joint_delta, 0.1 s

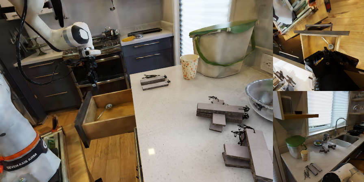R joints 11 4 33 -135 -12 118 74, 320 263 12, -13 -34 -93, 35 86 -37, 0. Camera 241 -516 369, 33 80 -49, 87 -46 -17

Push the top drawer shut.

R523463523458540492523499
